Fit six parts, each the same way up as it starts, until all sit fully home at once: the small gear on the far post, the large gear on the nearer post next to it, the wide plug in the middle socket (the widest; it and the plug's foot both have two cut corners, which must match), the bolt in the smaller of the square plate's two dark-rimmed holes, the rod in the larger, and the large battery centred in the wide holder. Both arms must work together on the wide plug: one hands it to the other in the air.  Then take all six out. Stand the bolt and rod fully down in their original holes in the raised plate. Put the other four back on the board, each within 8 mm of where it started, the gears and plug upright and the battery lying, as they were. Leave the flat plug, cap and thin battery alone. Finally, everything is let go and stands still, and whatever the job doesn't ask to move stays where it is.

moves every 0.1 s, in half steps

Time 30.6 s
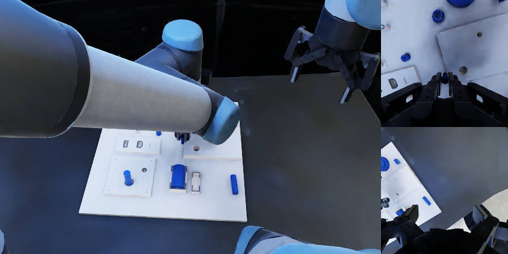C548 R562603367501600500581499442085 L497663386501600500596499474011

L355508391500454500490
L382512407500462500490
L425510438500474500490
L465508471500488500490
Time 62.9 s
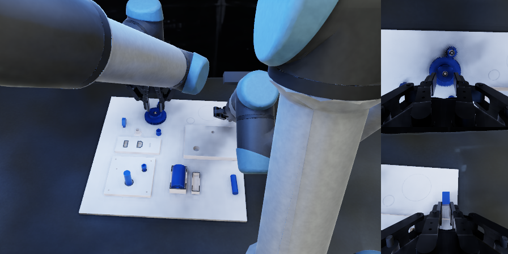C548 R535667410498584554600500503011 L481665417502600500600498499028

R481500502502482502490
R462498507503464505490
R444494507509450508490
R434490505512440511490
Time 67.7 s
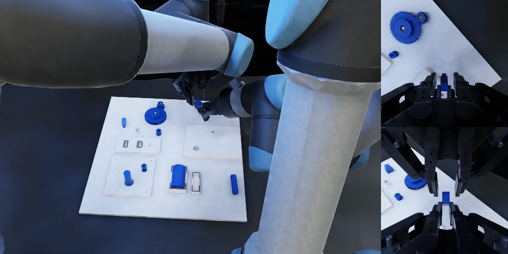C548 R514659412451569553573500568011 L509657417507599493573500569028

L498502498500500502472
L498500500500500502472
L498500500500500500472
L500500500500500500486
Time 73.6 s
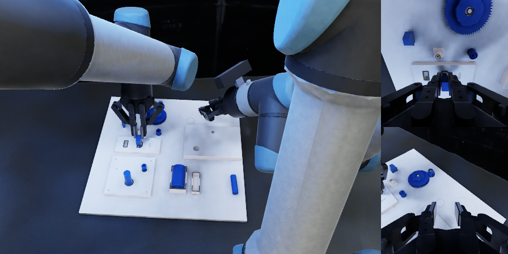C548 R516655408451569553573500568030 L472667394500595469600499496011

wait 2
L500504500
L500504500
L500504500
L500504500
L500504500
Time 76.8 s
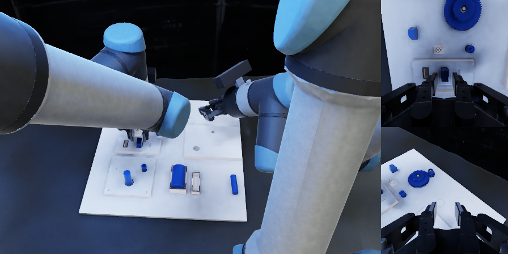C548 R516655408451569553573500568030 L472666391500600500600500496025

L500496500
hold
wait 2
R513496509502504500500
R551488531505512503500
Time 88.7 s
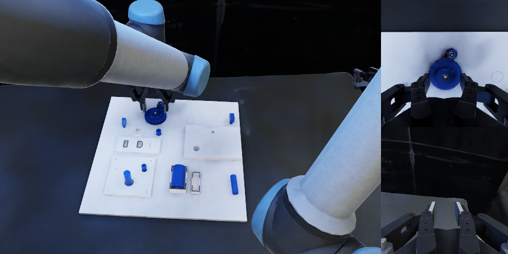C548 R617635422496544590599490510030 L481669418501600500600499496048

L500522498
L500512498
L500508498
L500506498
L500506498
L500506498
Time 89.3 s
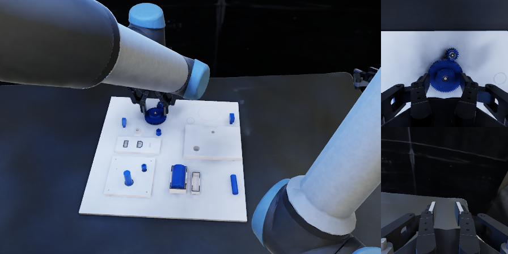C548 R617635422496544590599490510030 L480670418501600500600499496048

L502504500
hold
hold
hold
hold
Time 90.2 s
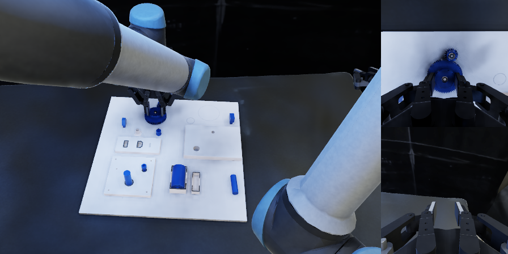C548 R617635422496544590599490510030 L481670418500600500600499496031

L500498500500500500469
L500498500500500500469
L500486502500500500469
L500474500
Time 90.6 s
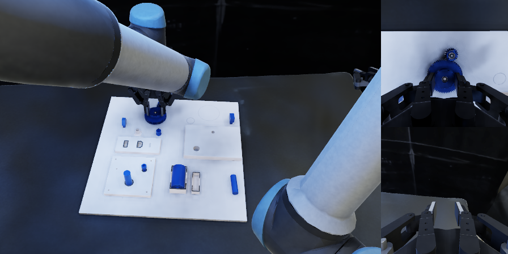C548 R617635422496544590599490510030 L481670418500600499600500496030

L500464502
L500462502
L502460502
L500470502
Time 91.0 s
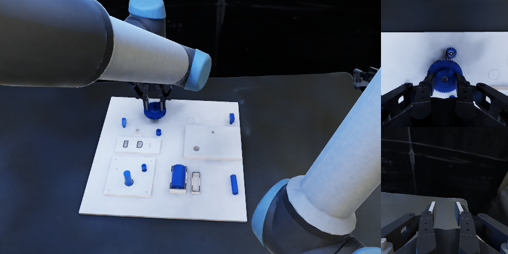C548 R617635422496544590599490510030 L481664418500600499600500496030

L500482502
L500490502
L502492502
L502492502
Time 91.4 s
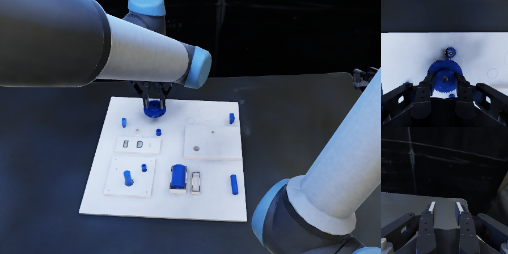C548 R617635422496544590599490510030 L481663418500600499600500496030

L500494502
L500496500
hold
hold
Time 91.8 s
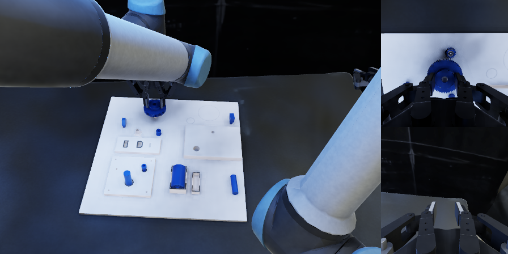C548 R617635422496544590599490510030 L481663418500600500600500496030

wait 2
L547506511
L649520530
L742538534
L727542519
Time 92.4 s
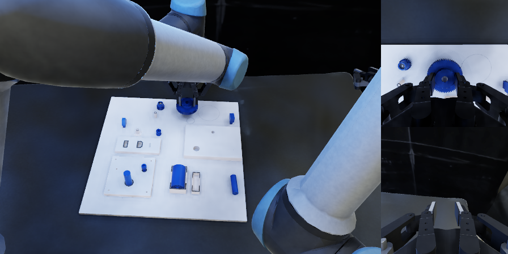C548 R617635422496544590599490510030 L509666423501600500600499496030

L622528502
L533514498
L498508498
L498508498
L498508498
L498508498
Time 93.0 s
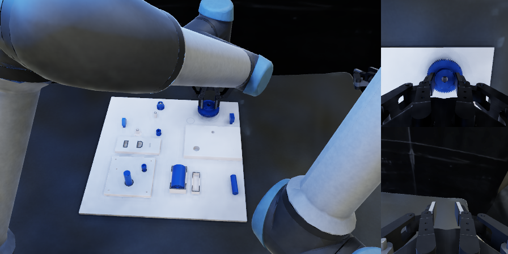C548 R617635422496544590599490510030 L519668423501600500600499496030

L498506498
L498504498
L498504498
hold
hold
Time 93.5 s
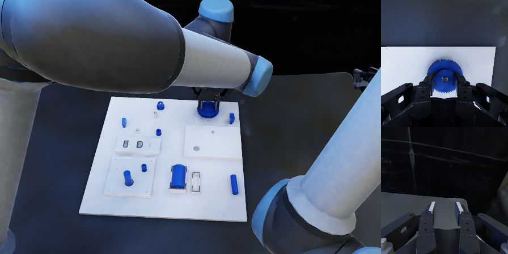C548 R617635422496544590599490510030 L518668422501600500600499496030

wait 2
L500506500
L500512500
L500514500
L500510500
L500506500
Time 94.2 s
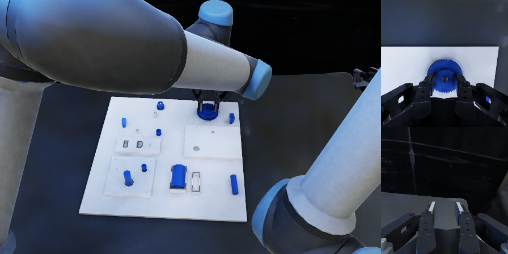C548 R617635422496544590599490510030 L518670422500600499600500496030

L500504500500502500515
L502502500500502500515
L502498500500500500515
L502496500500500500511
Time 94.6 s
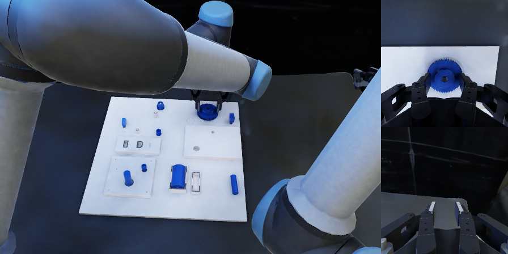C548 R617635422496544590599490510030 L518671422500600499600500496045

L500484502
L502472502
L502470502
L503476505
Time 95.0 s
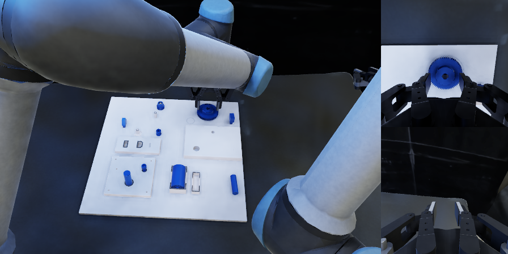C548 R617635422496544590599490510030 L518668422500600499600500496045

L503480505
L503480505502500498485
L501480504502500498485
L503484505502500498486
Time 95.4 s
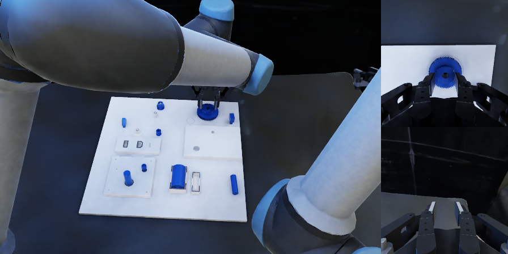C548 R617635422496544590599490510030 L518667422500600499600500496031

L503486505
L503488505
L501488504
L501488504
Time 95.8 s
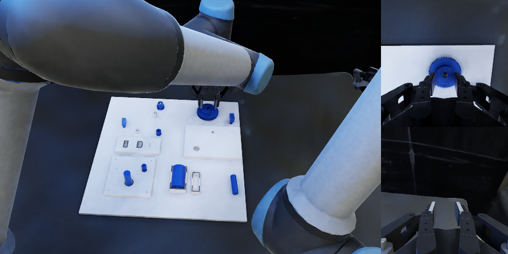C548 R617635422496544590599490510030 L518666422500600499600500496031

L502492502
L502494502
hold
hold
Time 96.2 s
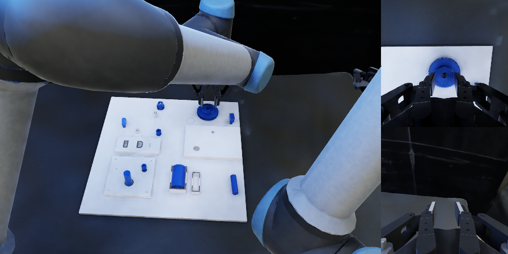C548 R617635422496544590599490510030 L518666422500600500600500496031

hold
hold
L427502516
L293506534
L241508531
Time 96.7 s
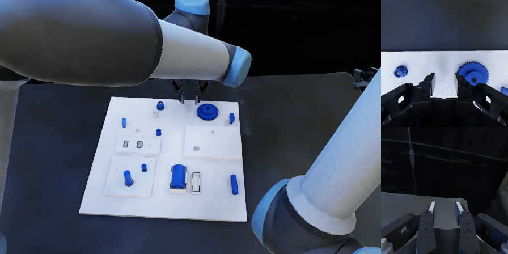C548 R617635422496544590599490510030 L497666426500600500600500495031

L330506515
L449504502
hold
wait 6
L500510498
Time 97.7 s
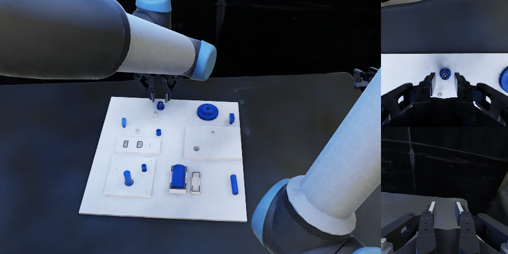C548 R617635422496544590599490510030 L484666427501600500600499495031

L500526498
L500530498
L500522498
L500508498
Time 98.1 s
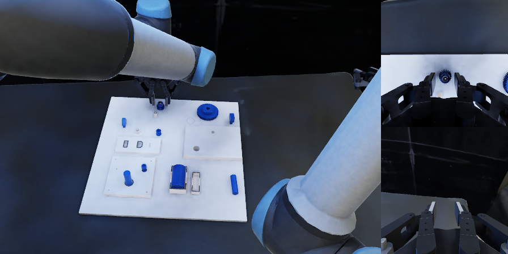C548 R617635422496544590599490510030 L484670427501600500600499496031

L500504498
L500504498
hold
hold
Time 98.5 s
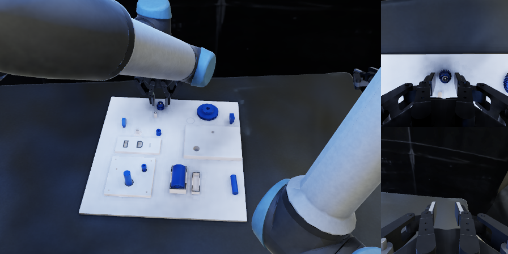C548 R617635422496544590599490510030 L484670427500600500600500496031

hold
hold
L500500500500500500469
L500498502500500500469
L500498502500500500469
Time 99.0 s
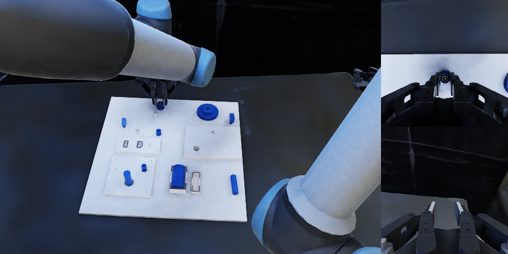C548 R617635422496544590599490510030 L484670427500600500600500496015

L500498500500500500484
L500498502500500500486
L502496502500500500486
L502484502500500500486
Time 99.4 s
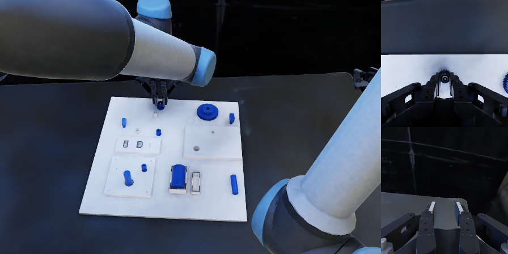C548 R617635422496544590599490510030 L484670427500600499600500496014

L500474500
L500464502
L502460502
L501464504
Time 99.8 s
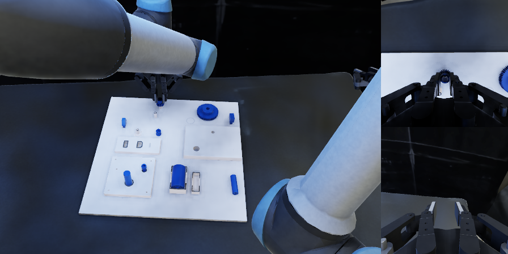C548 R617635422496544590599490510030 L484666427500600499600500496014

L501474504
L501486504
L500490502
L500490502
L500490502
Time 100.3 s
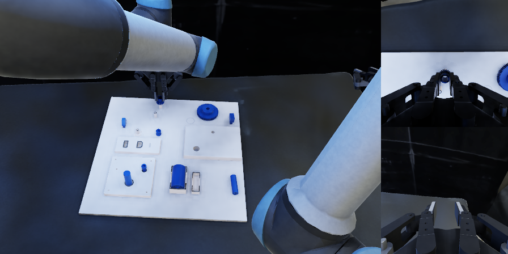C548 R617635422496544590599490510030 L484664427500600499600500496014

L501490504
L500492502
L500494502
hold
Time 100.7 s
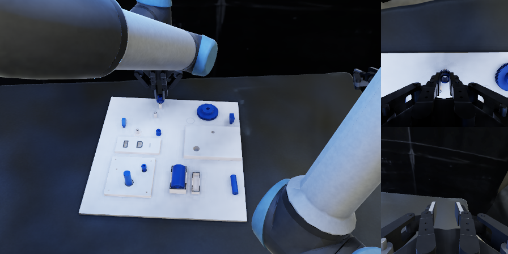C548 R617635422496544590599490510030 L484663427500600500600500496014

hold
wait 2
L547510477
L631528426
L661534402
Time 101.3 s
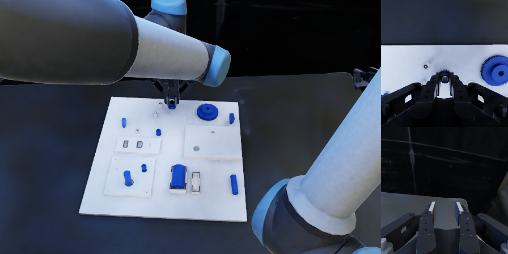C548 R617635422496544590599490510030 L497666420500600500600500496014

L603522433
L531506480
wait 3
L500506498
L500510498
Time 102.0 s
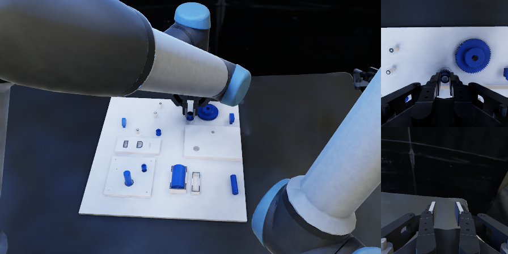C548 R617635422496544590599490510030 L505668414501600500600499496014

L500514498
L500514498
L500514498
L499514496
